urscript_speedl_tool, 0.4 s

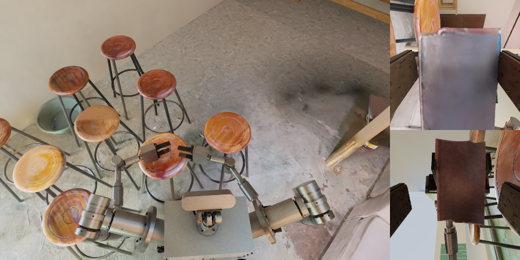R -90 1237 618, -97 0 23, 0 100 0, 78. L -165 1248 654, 91 3 41, 3 -100 2, 67. Camera 2144, 0 85 53, 100 0 0

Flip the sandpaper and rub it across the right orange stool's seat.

speedl(in_tool([-0.022, 0.021, 0.034, 0.00, 0.00, 0.00]), a=5) # right
rq_move(1) # right
speedl(in_tool([0.000, 0.000, 0.000, 0.00, 0.00, 0.00]), a=5) # left
rq_move(71) # left
